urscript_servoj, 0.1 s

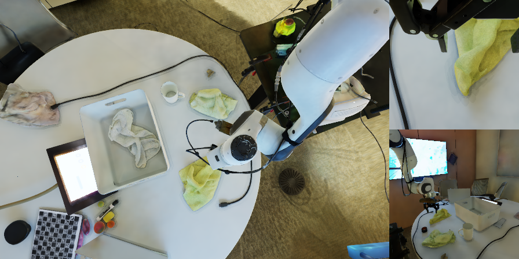R joints 24 36 4 -121 -7 157 -14, 492 281 105, -1 0 -100, 74 -67 -1, 83. Camera 631 281 949, -6 -18 -98, -95 32 0
servoj([0.4269, 0.6247, 0.0755, -2.1105, -0.1137, 2.7453, -0.2500])
rq_move(16)

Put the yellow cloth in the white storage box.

servoj([0.4270, 0.6285, 0.0748, -2.1097, -0.1142, 2.7472, -0.2502])
rq_move(14)
